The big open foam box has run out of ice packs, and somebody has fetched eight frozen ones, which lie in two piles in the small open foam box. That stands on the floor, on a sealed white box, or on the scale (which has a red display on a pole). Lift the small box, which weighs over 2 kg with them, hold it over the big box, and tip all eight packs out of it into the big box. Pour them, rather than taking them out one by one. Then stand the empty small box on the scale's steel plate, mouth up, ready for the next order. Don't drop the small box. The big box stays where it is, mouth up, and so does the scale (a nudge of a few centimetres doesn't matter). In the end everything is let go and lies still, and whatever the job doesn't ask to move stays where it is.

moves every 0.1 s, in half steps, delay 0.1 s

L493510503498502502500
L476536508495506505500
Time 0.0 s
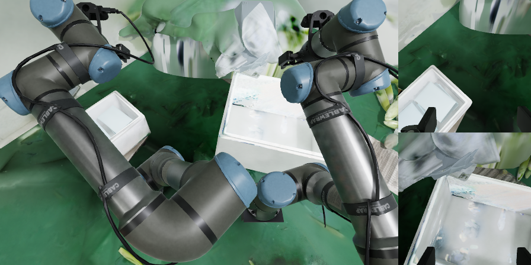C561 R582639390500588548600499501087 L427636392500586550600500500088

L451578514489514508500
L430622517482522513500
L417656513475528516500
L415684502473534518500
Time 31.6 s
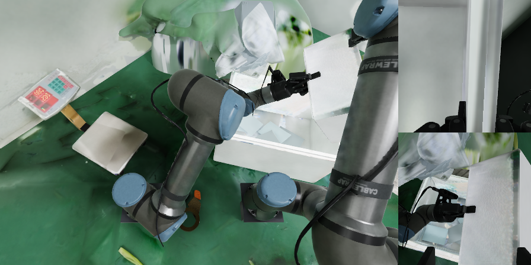C561 R609600370500588548600499501087 L616655395574433490434425506024

hold
L500504502
hold
hold
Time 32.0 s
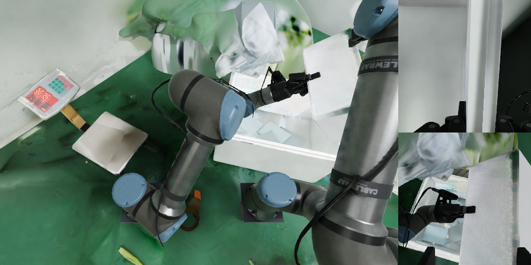C561 R609600370500588548600499501087 L616656395573433491433426506024

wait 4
L500496498
L498490498503502505490
L495478495505506509490
L489466492508508513490
L486458488511510518490
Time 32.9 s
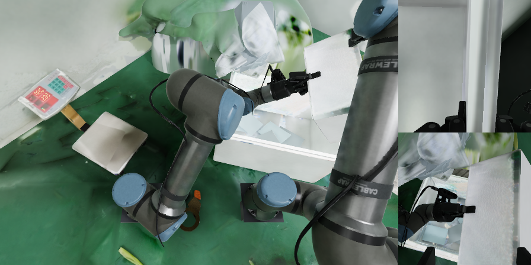C561 R609600370500588548600499501087 L616654395575435488436424506024

L480454487514512525490
L472452483514514529490
L463454480515514533490
L455456476516514537490
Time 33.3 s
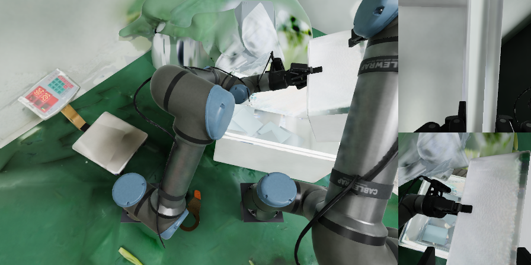C561 R609600370500588548600499501087 L612646392583449477449414504024

L443460474515512543490
L434468473515512547490
L420476471514510551490
L410484469514508553490
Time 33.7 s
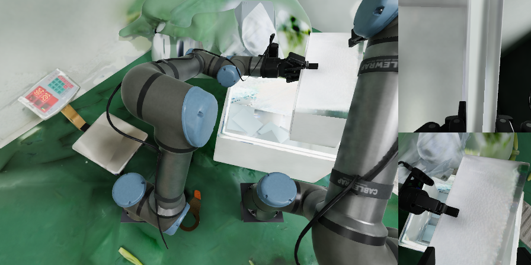C561 R609600370500588548600499501087 L600639387592481465479402498024

L398492467513504557490
L388500465511500558490
L378506464511498558490
L370508463509496558490
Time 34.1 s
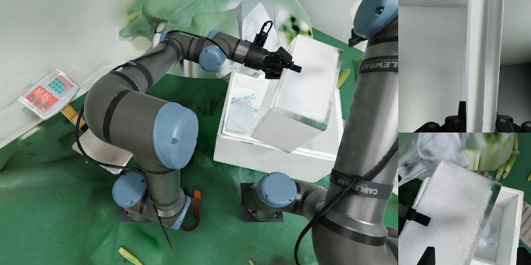C561 R609600370500588548600499501087 L582639382592513464511401491024

L364514462509494558490
L360518461507490558490
L361518459507488556490
L365518460505486554490
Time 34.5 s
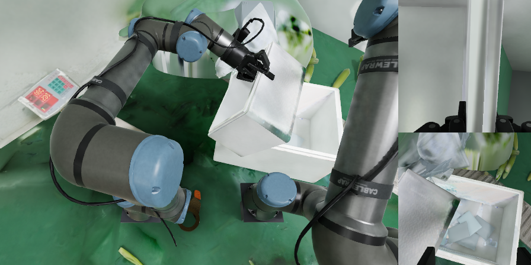C561 R609600370500588548600499501087 L557642375582548469547412488024

L371516459504486549490
L381516460503486543490
L393512462504486539490
L406510466503488533490
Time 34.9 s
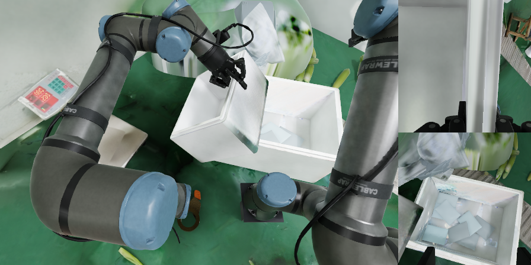C561 R609600370500588548600499501087 L534645368566572477572431491024

L424506471502488527490
L443506478501492518490
L466504486502494512490
L485502493501498506490
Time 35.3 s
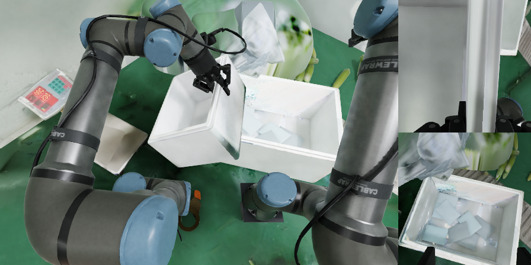C561 R609600370500588548600499501087 L521646363555582483583444495024

L497500495
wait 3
L493506505
L479524527506502501490
L458552560512504504490
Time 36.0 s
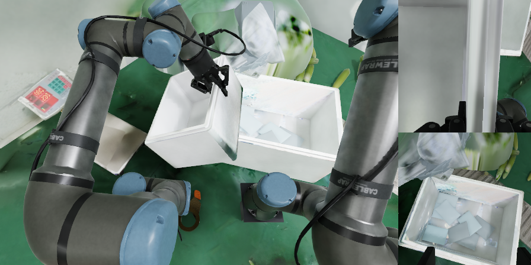C561 R609600370500588548600499501087 L519646364553583483584445495024

L433580588517504507490
L405604608519506509490
L378624616522506512490
L351642617524508516490
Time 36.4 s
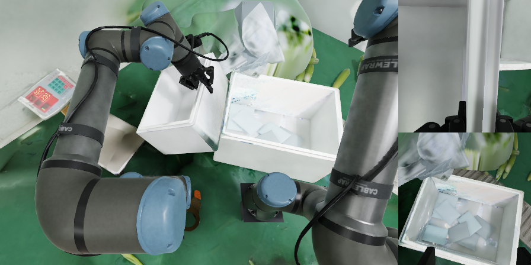C561 R609600370500588548600499501087 L506661380549587491586450487024

L329654606525510520490
L307662588522512524490
L293666563520512526490
L285666536518514527490
